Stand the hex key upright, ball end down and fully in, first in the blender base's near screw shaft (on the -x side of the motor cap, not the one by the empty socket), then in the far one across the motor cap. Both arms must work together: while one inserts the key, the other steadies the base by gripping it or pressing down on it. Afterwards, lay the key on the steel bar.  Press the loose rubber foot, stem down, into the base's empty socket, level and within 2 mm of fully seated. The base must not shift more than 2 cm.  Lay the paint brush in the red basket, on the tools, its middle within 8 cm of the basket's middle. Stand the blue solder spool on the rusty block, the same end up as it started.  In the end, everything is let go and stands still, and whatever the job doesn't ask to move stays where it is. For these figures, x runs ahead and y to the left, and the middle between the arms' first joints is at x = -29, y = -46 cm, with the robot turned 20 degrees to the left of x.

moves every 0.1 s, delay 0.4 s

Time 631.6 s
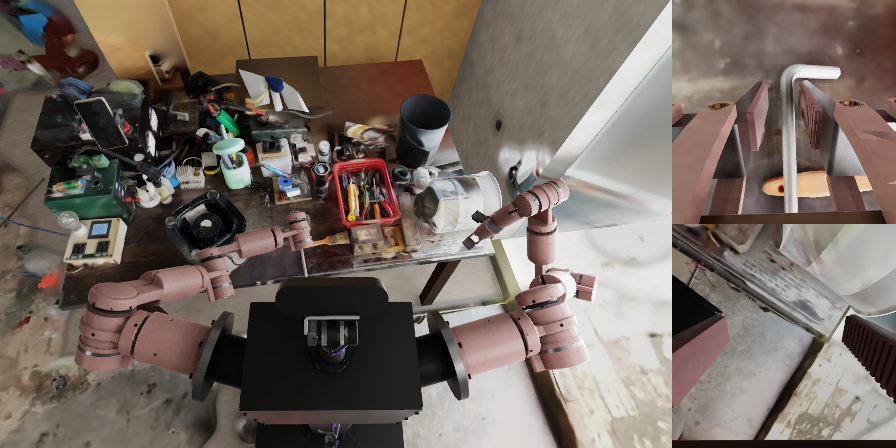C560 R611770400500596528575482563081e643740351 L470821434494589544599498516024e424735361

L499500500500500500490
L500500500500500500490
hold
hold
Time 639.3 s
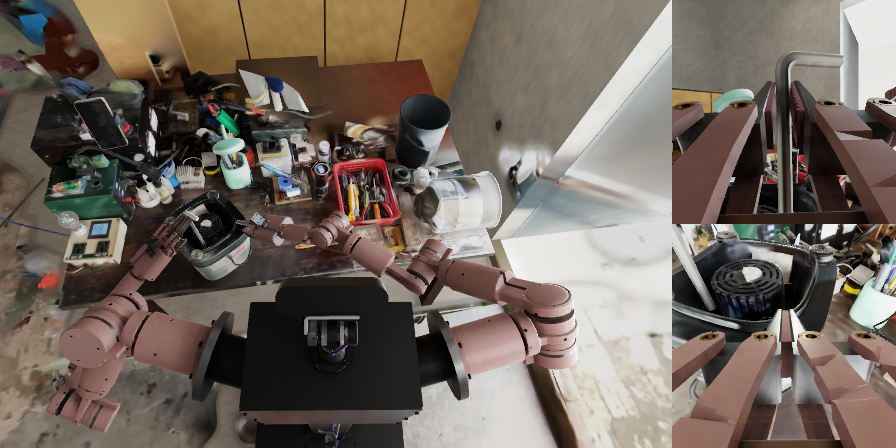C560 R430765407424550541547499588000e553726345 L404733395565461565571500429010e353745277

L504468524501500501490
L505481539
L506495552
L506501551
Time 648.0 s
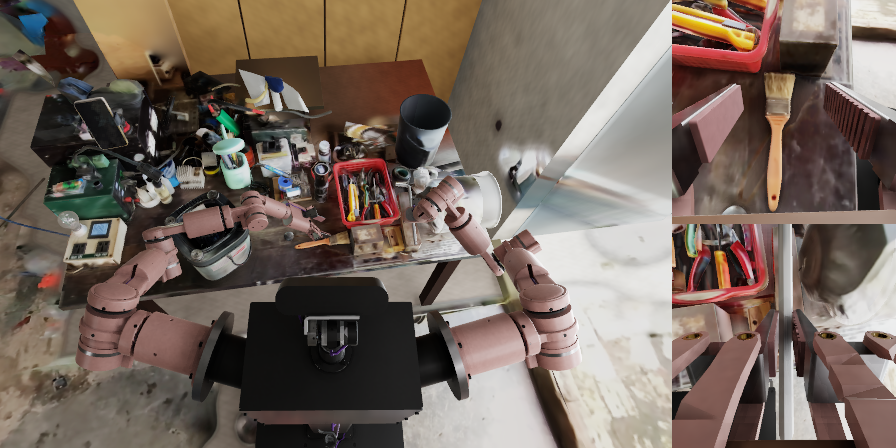C560 R570781423513588545599486499010e612738363 L497798420562576516526499403061e391728372

R501542508
R500530504
R501520499
R500509499 Le502506495
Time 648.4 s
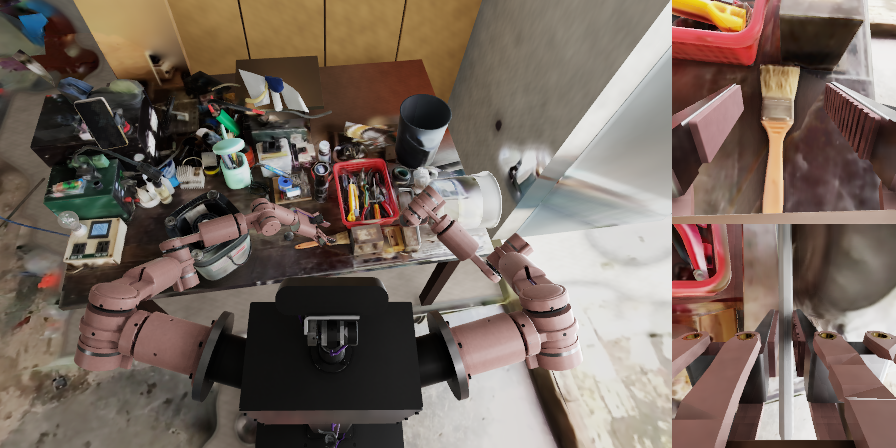C560 R576801430526585546596471501010e609742359 L501808421562577516526499404061e399734368

R501503499 Le502505495
hold
hold
hold
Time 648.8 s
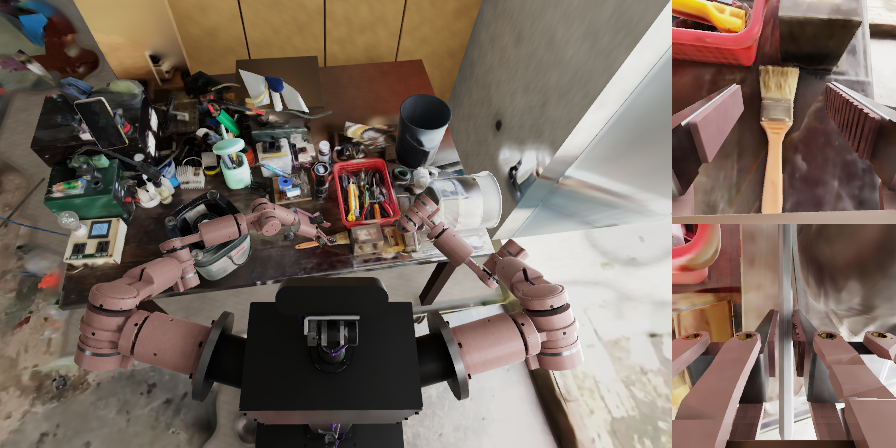C560 R576812432526585545595470501010e608744356 L501808421562577516526499403061e399735368

hold
hold
hold
hold
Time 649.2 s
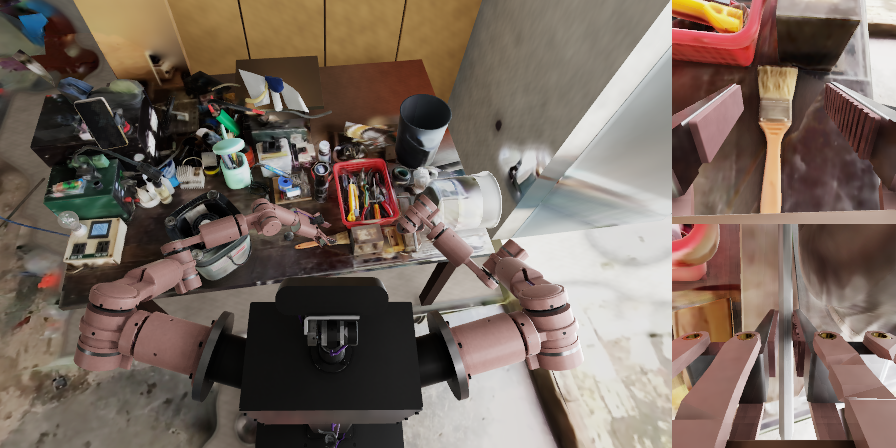C560 R576813431526585545595470501010e608745356 L501808421562577516526499403061e400736367

hold
R500500500500500500516 L502513504500498500500
R500500500500500500516 L505526507500497500500
R495485492500500500513 L506526505500497500500
R491470484 L505522504
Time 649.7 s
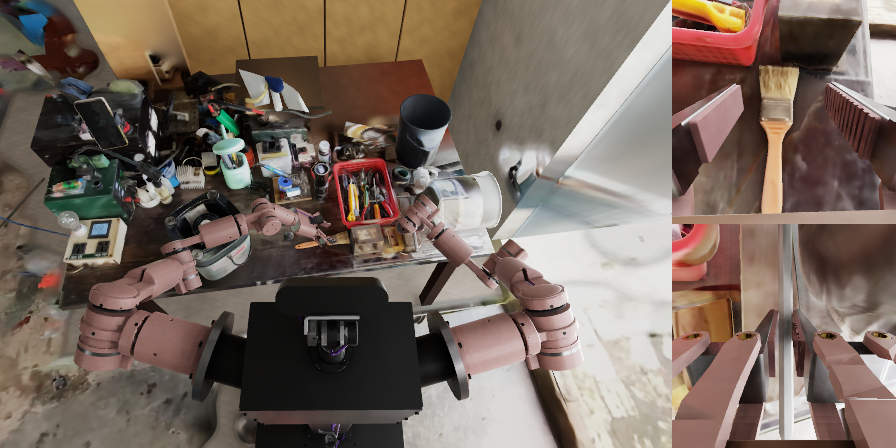C560 R576813432526585545595470501010e608745356 L501808421562577516526499404061e401736366

R489465483 L503517502
R489466483 L501513501
R493481491 L500507500500499500460
R498496499 L500501499500499500460
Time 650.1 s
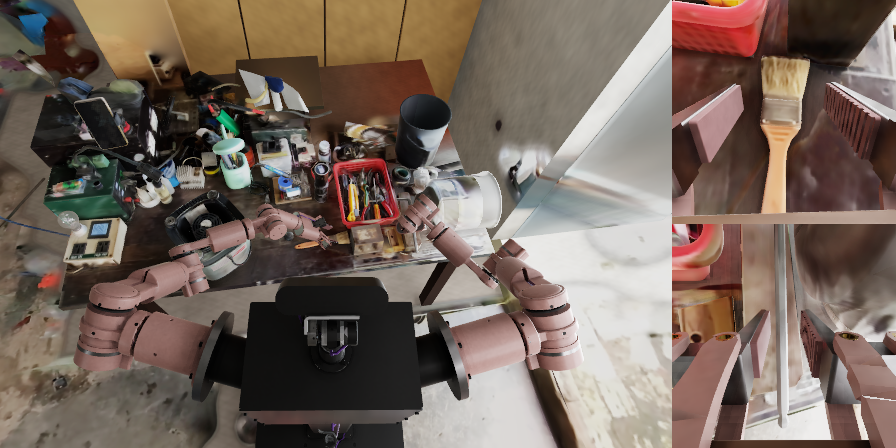C560 R575806428527585545595470500024e607744357 L503819423562577519530499404061e406737365

L500500499499500500460
L500500500499500500462
L500499501500500499462
L500500500500500500462
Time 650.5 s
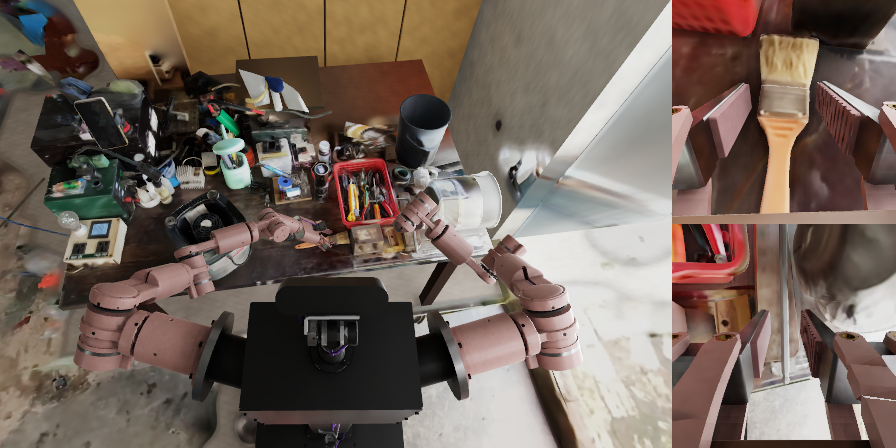C560 R571797424526585546596470501024e606742358 L503822424562576519531499405039e408738364

hold
hold
hold
hold
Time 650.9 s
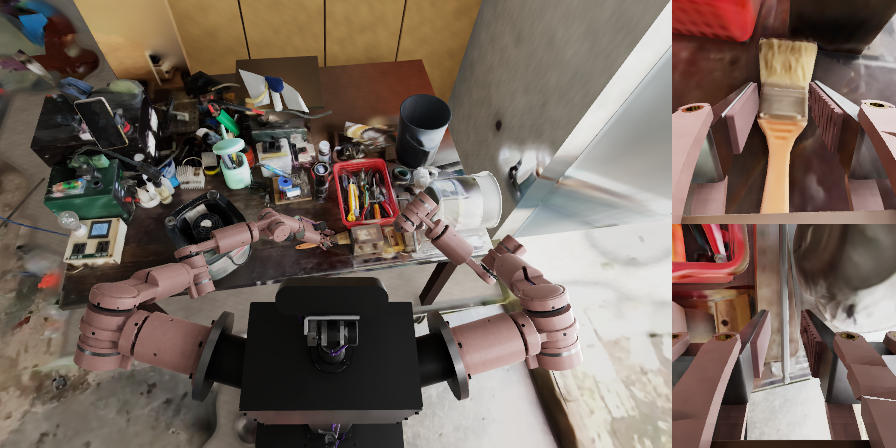C560 R571797424526585546596470501024e606742358 L504822423562576519530498405039e408738364

R488482491500500500520
R477465481500500500520
R470456478500500500512 L499483500
R467453476 L499466500
R464452477500500505500 L495454499498497495490
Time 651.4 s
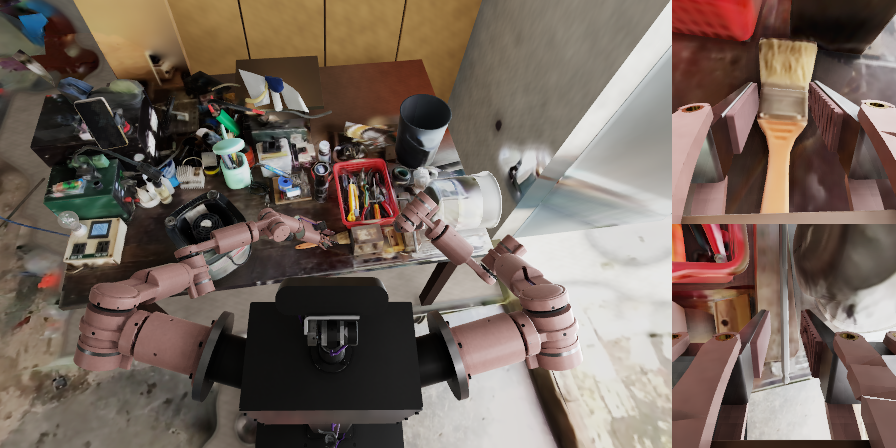C560 R571795422527585545595469500031e603741359 L504822423562576519531499405039e408737364

R462454476500500509500 L489450498495493492490
R461458479500502518500 L485447497493490491490
R458463481500503528500 L483446496491489490490
R462474486500503533500 L484447495488485485490e473513485
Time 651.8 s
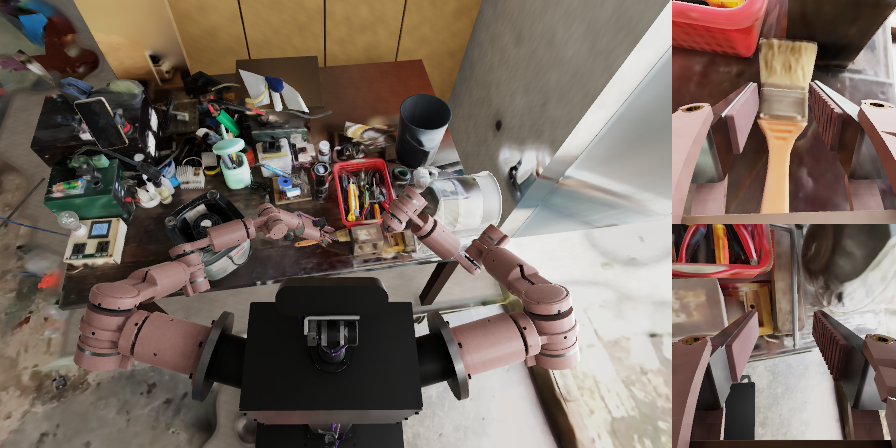C560 R557775411525586545596472500043e592736363 L504808423564575518532496405039e402737365

R467483491499504536500 L482452498486481482490e476521477
R471487492498504536500 L486461496484480480490
R472488492499504536500 L488469498483480480490
R472490491498504536500 L489471497483480480490
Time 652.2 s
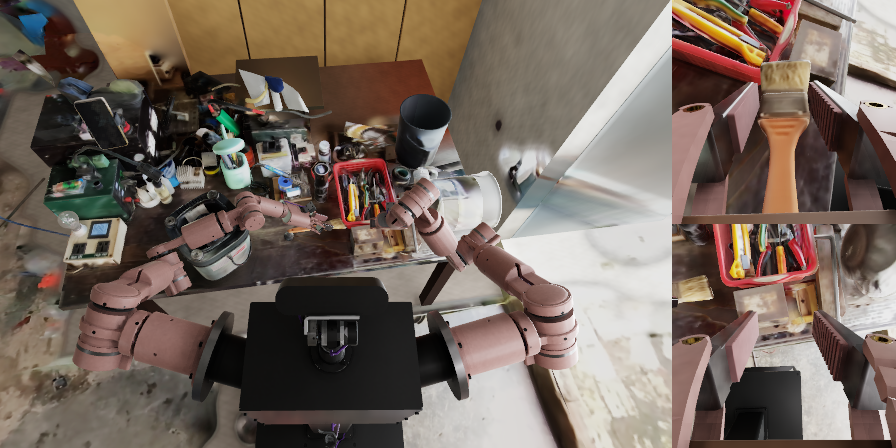C560 R539759403492590544599510497043e586736361 L497785420573566520547475415038e389740362

R472489491498504536500 L489472498483479481490
R473491491497505536500 L489472497483479481490
R473492491497504535500 L489470497484480480490
R474491490497504535500 L489472498484480480490
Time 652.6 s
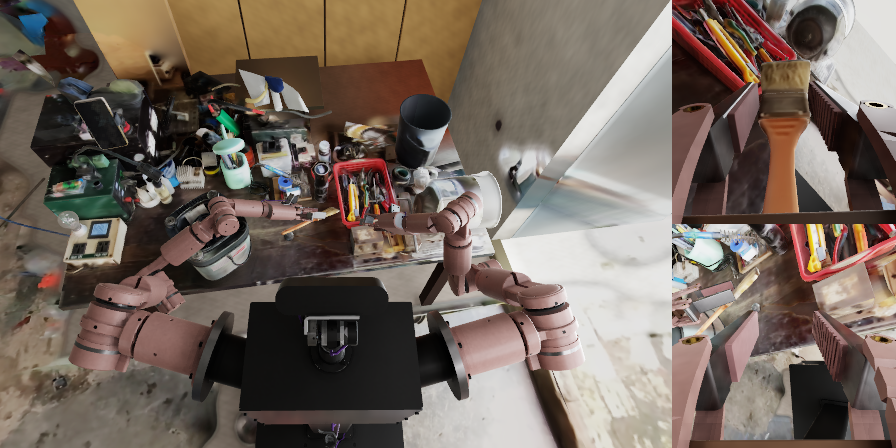C560 R525753400447573544578562492043e589751344 L491769419582548531557440443038e383750349

R474491490497504536500 L489471498483479479490e542518455
R471492491497504536500 L489470498483479479490e553513455
R470492493496504535500 L490470497483479479490
R468495502497502522500 L504479491487485485490
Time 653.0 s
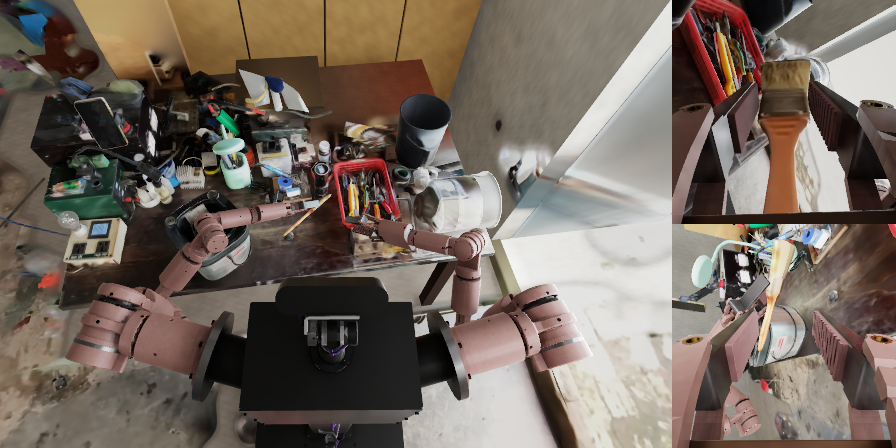C560 R513746397419534547532594487043e591762314 L487756419582533547547414479038e392759332

R468499513497501510500 L518487484492491490490
R467495516499500505500 L512493491496495494490e509500486
R469497518 L504499497e481505504
R483496510500500500460
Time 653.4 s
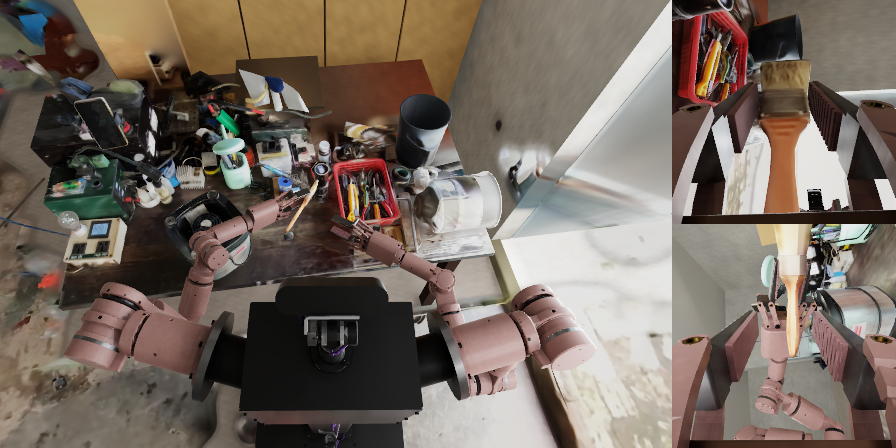C560 R498743395413497550487598483043e587761293 L484744417573524564522403511038e410763316

R496498502500500500460
R500500500500500500470
R500500500500500500489
hold
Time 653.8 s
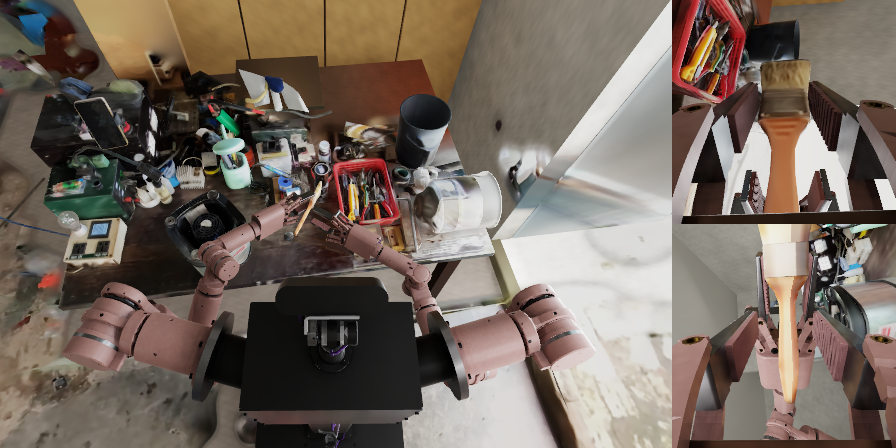C560 R487741401414493551482597483031e579759297 L487743414572523566517403516038e415763311

hold
hold
hold
hold
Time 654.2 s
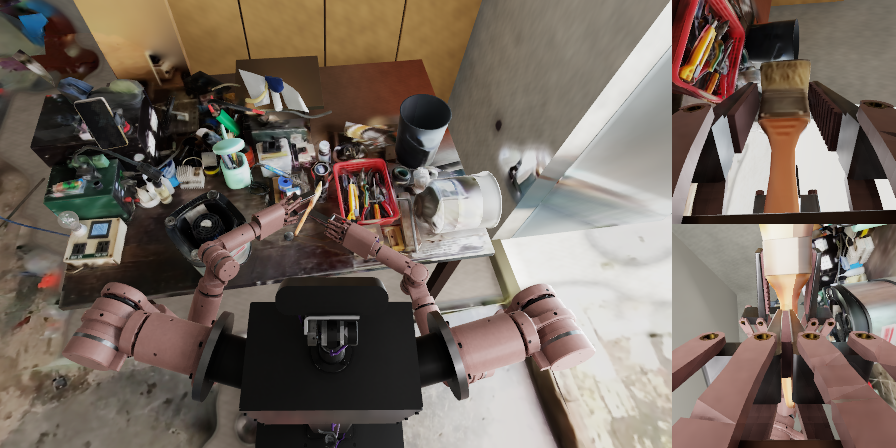C560 R487741401414493551482597483000e578759297 L487743414572523566517403516038e415763311

hold
hold
R500500500500500500540
R500500500500500500540
R500500500500500500534
R500500500500500500514
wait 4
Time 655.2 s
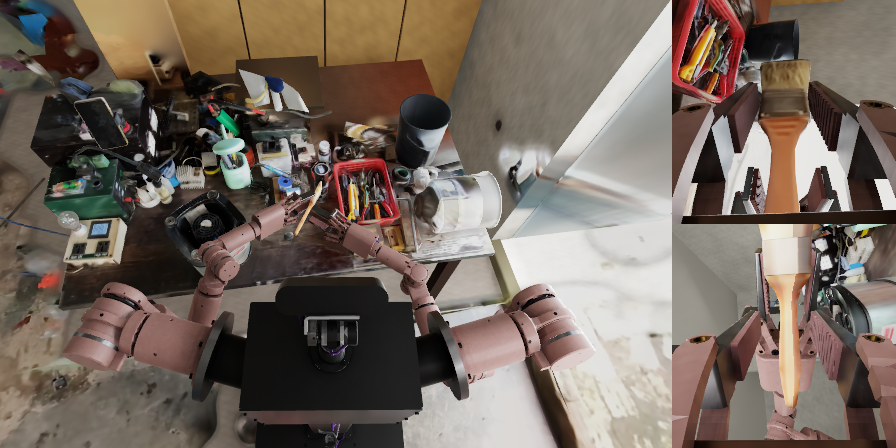C560 R487741401414493551482597483041e577758296 L487743414572523566517403516038e415763311

R495500502500508498500
R490501503500515497500
R488500502499516498500e487487474
R487498501499516498500e496492484
R493501500500509498460
R496500497500501500460
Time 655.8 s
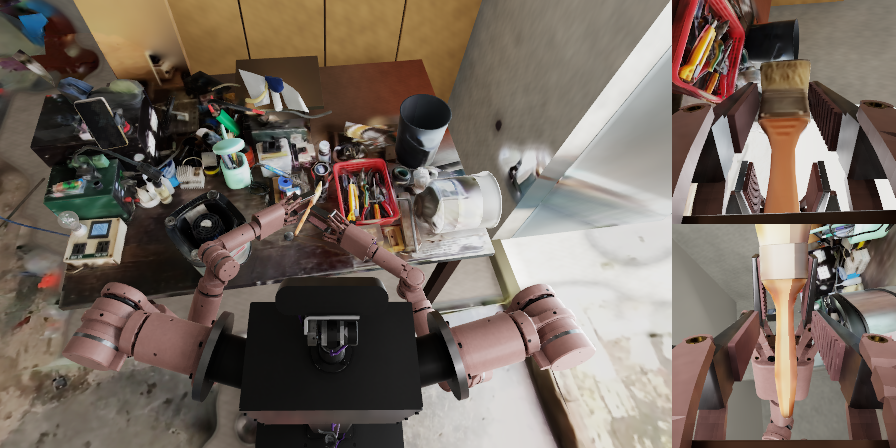C560 R486741402421495561483598486041e575756292 L487743414572523566517403516038e415763311

R500500500500500500472
R499500500500500499485
R500500500500500500485
R501500500501500500485
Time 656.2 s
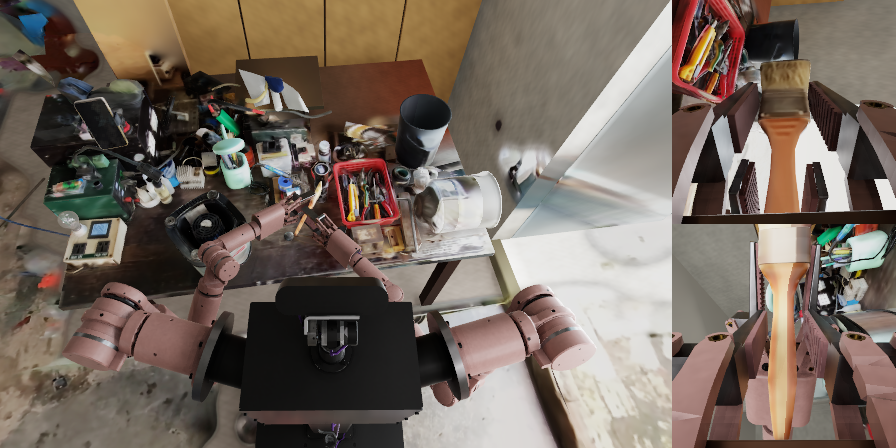C560 R482741402430497571483598487016e572753286 L487743414572523566517403516038e415763311

hold
hold
hold
hold
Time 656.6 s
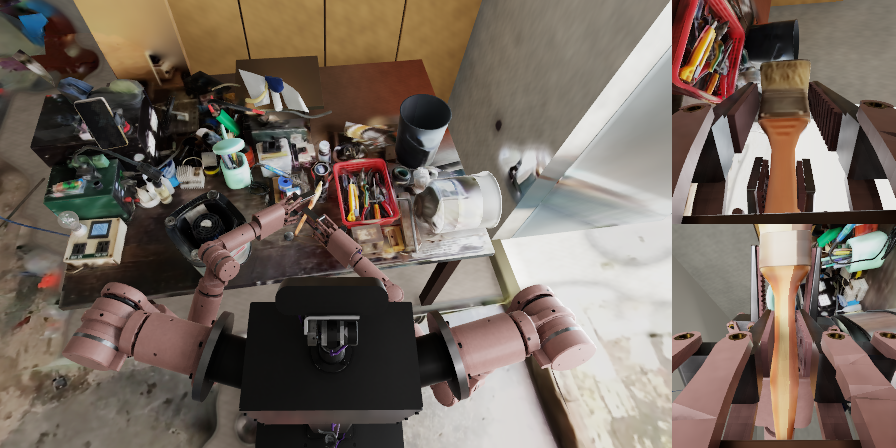C560 R482741402430497571483598487016e572753286 L488743414572523566517403516038e415763311

L500500500500500500524
L500500500500500500524
L500500500501500501521
L500500500501500501505
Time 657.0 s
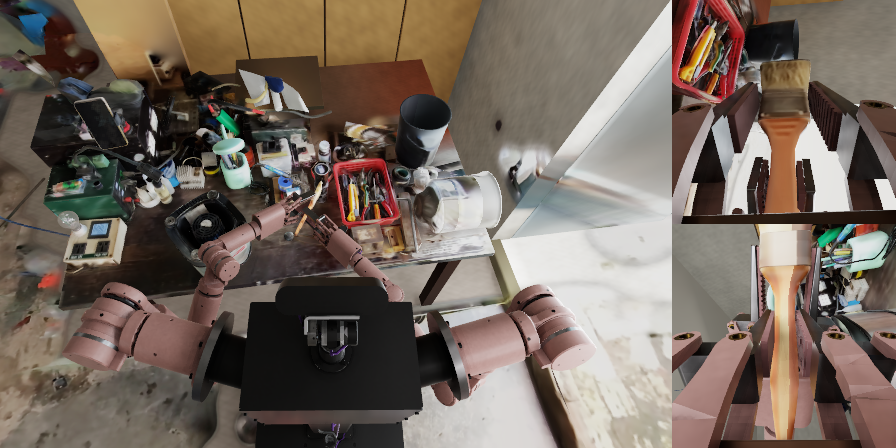C560 R482741402430497571483598487016e573753286 L487743414572523566517403516038e415763311

hold
hold
hold
R518503499500499496490 L486497488500501502500
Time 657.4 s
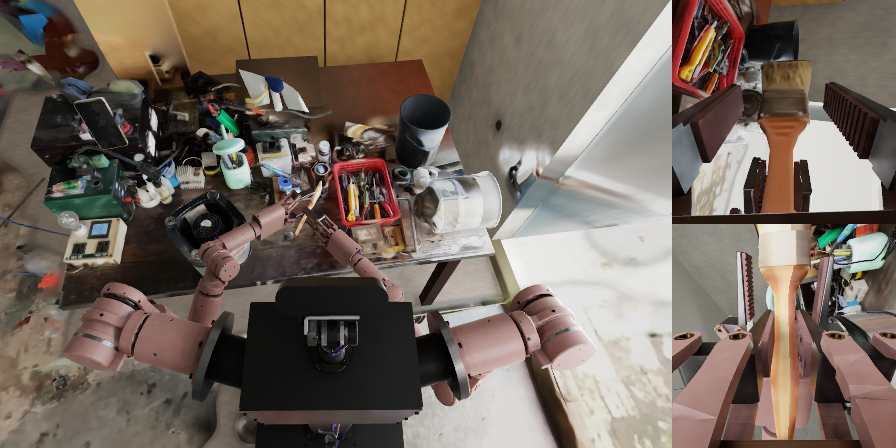C560 R482741402430497571484598488016e573753286 L487743414572523566516403516061e414764311

R537507498500498492490 L471493476500502503500
R542517518500496479490 L477505487502510514500e455502535
R537522534500492469490e488509552 L487520501503518525500e443491572
R537521540501492466490e504517577 L490519510505519527500
R537517542503492466490 L491520511505519527500
R536517542503491467490 L490524511504520527500
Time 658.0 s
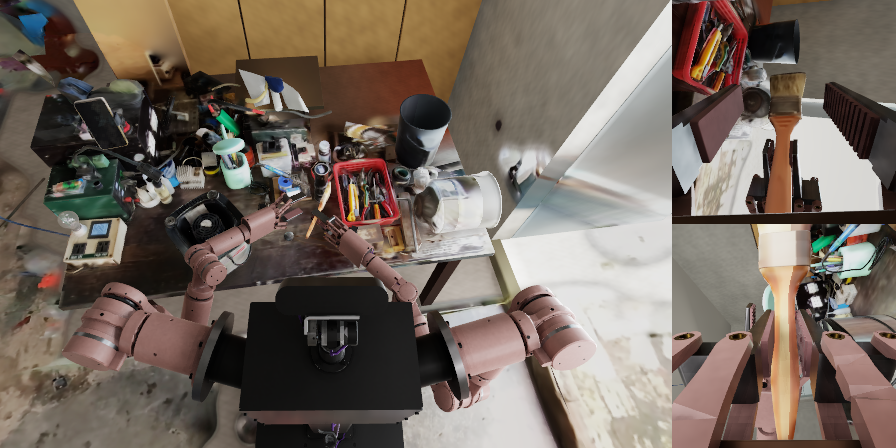C560 R491744403427505568495599488016e572753286 L481742408573527562523404515061e409763314

R536517542502491467490e519491584 L490525511504521526500
R536517542502491467490e521483578 L490525512504522525491
R537518541502490466490 L488527513504522525491
R535518540502490466490 L488530514504522523494
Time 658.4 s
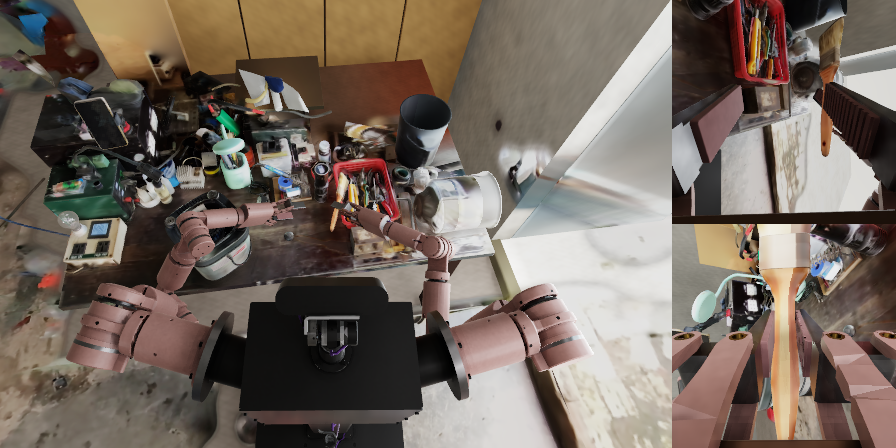C560 R508756420432546557552585492016e572754319 L476755410571559539565425494061e389752346

R534518540502491467490 L489532513503523522500
R535523540501491468490 L488531514503524523500
R532526538500491469490 L488532513503524522500
R523532532500494478490 L488533513503524522500
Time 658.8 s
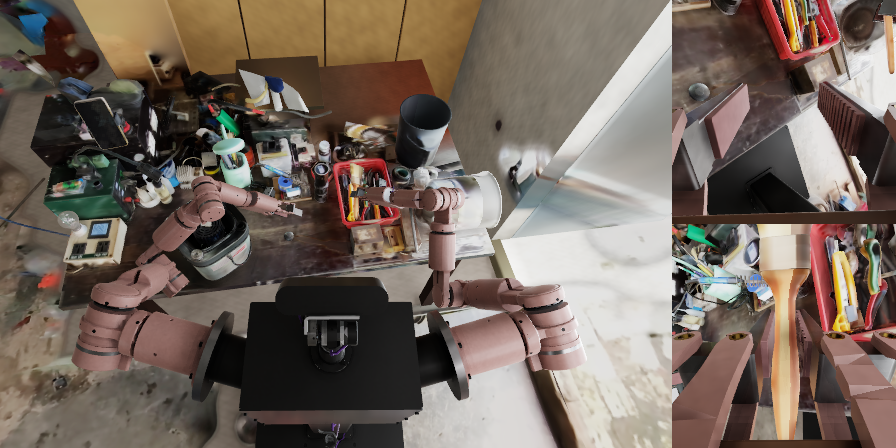C560 R522765435453572550584554502016e578747346 L471767414557579523581451468053e385738363

R513537527501496486490 L488535512503524522500
R505543520500498493490 L490543510502518517500
R500546515 L491552508502512512500
R498540512 L493551504501506505500
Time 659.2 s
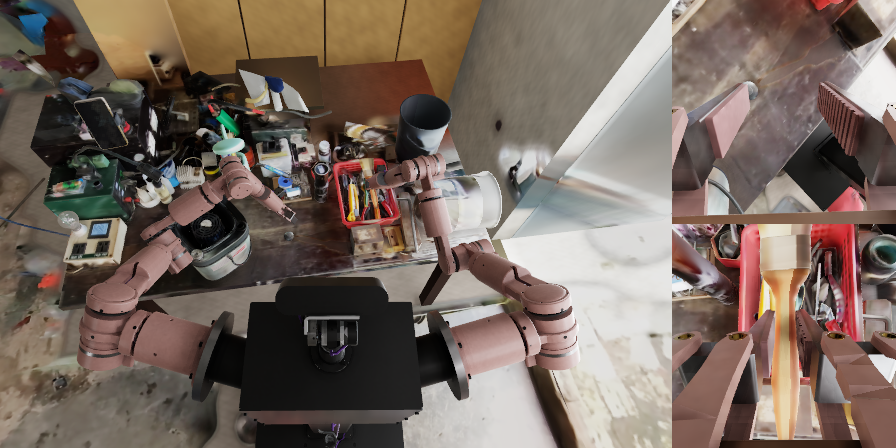C560 R536777452484587547598510515016e580733362 L465782420533594509574481436052e392724374

R499536509 L496547500
R500529504 L497526499
R500522500 L498506499
R500511499
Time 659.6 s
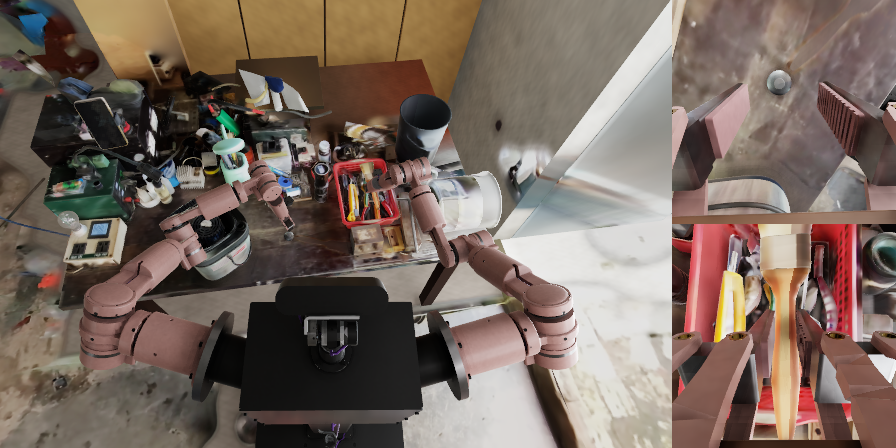C560 R539798462492588547598500517016e578728365 L461803425514599507557498418052e404720375

hold
hold
hold
R500501500500500500516 L504515503
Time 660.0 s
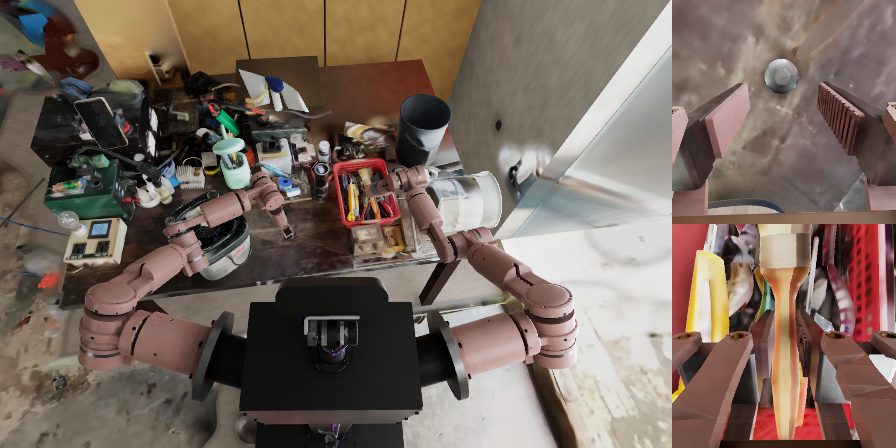C560 R538806464492587548598500517016e577726366 L459811424512599506558498419052e405724374

R500500500500500500516 L507530506
R502485491500500500514 L504527504
R503469484 L502519501
R504468481 L501509500500499501460
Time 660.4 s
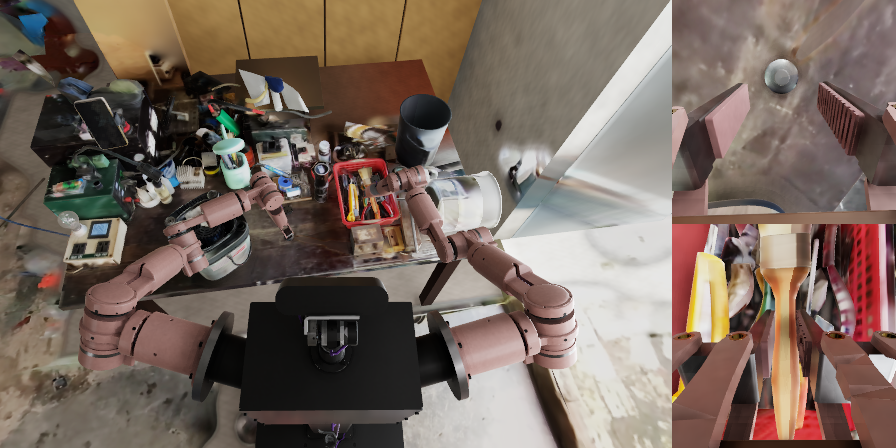C560 R538806464492587548598500517016e577726366 L460812425513599507558498418052e406724374

R503465482 L501502500500500500460
R502481490 L501500500500500500460
R500495499 L500500500500500500468
L500500500500500500468
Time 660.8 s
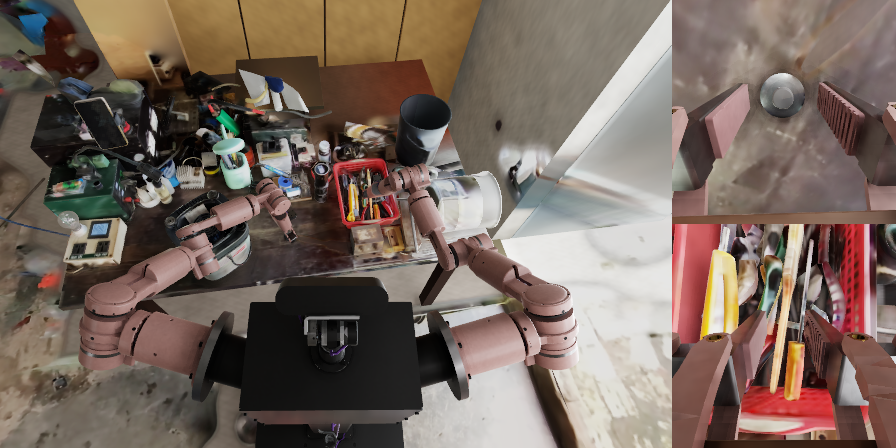C560 R539796457492588547598500518030e579732363 L462822426512599507558498418041e413724372

L499501500500500500468
hold
hold
R497486491498512508526 L499481499
